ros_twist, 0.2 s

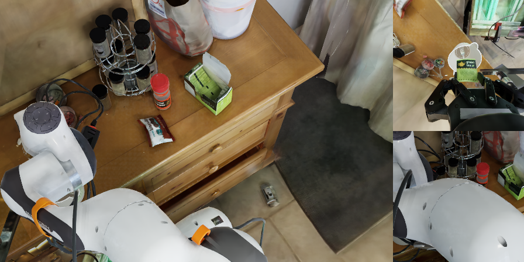R 131 377 199, 0 26 -97, -100 -1 0, 63. Camera -206 -91 1384, 40 10 -91, 25 -97 0

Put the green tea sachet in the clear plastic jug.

twist: {linear: {x: 0.001, y: -0.002, z: -0.045}, angular: {x: -0.01, y: 0.00, z: -0.01}}
gripper: {position: 0.045}
